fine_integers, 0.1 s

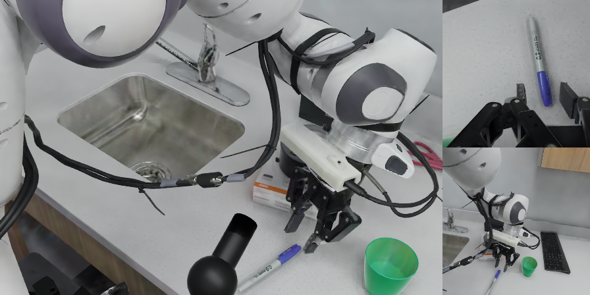R 420 -165 213, -42 16 -89, 37 93 -2, 40. Camera -78 -388 855, 60 47 -65, 61 -79 0
41991,-16466,21294,-5106,-26282,-1009,4008

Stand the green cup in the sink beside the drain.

41795,-17518,21590,-7097,-26476,-1305,4033
